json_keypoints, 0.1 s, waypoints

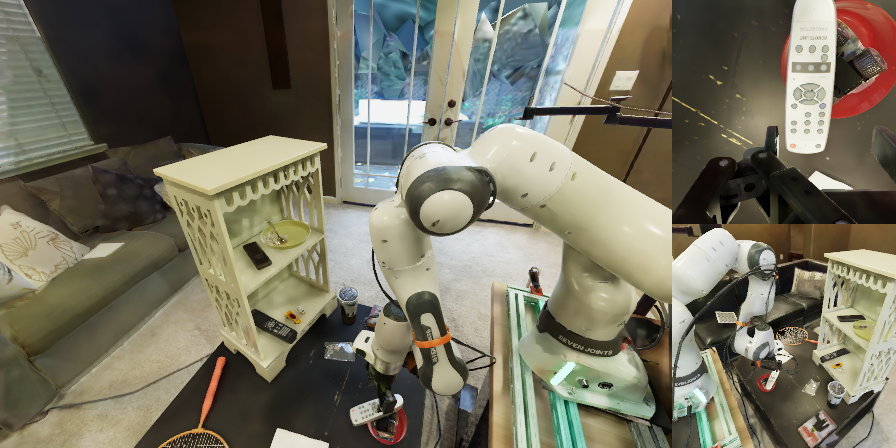R 368 143 139, 10 9 -99, -66 75 0, 67. Camera 255 544 967, 40 -76 -52, -89 -44 -4
{"arm": {"points": [355.3, 131.7, 258.1, 396.6, 110.3, 139.3, 339.2, 175.0, 139.2]}}

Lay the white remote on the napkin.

{"arm": {"points": [356.7, 131.6, 245.2, 399.3, 108.8, 126.3, 339.0, 177.5, 126.6]}}
